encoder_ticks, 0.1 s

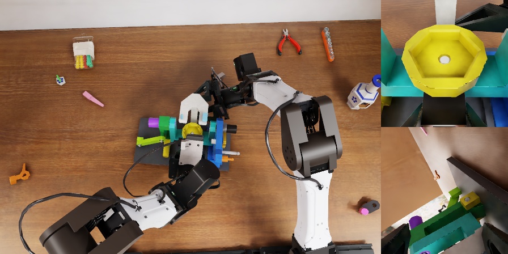R joints 13 134 91 -33 -72 39, 413 3 79, -13 95 -29, -39 -32 -86, 63. L joints -54 98 33 22 -37 -29, 297 17 53, 82 -10 -57, -13 -99 -1, 30. Camera 33 35 906, 36 -2 -93, -4 -100 1
2191,3576,3085,1669,1225,2491,63,1432,3164,2420,2298,1627,1714,30

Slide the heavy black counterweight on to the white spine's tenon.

2191,3576,3085,1669,1225,2491,64,1437,3163,2427,2303,1620,1715,16
